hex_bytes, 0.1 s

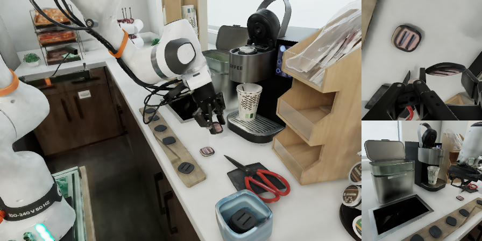R 88 395 640, 33 94 -10, 63 -14 77, 49. Camera 478, -4 49 87, 100 9 0

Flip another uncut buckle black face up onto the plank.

8227CA7EF7F58B6849E6E
